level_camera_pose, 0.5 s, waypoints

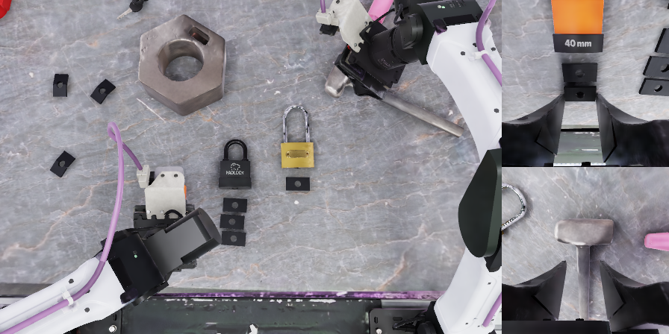R 195 801 282, -40 91 12, 44 8 89, 48. L -132 832 -4, -2 94 33, 100 1 1, 41. Camera 851, 0 99 15, 100 0 0
R549700321460591512544508589048 L467708249498594533600501501041

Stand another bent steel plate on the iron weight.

R549700321460591511544508589048 L467707249498594533600501501060
